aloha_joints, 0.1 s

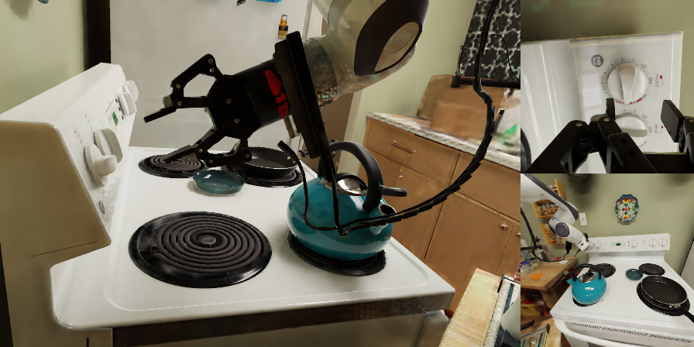R joints 41 7 14 -111 131 174 -39, 458 564 258, 43 79 -44, 33 32 89, 48. Camera 111 807 370, 58 -74 -33, -75 -65 13
[0.719, 0.124, 0.240, -1.945, 2.279, 3.034, -0.681, 0.55]

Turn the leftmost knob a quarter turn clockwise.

[0.716, 0.117, 0.241, -1.961, 2.278, 3.026, -0.679, 0.55]
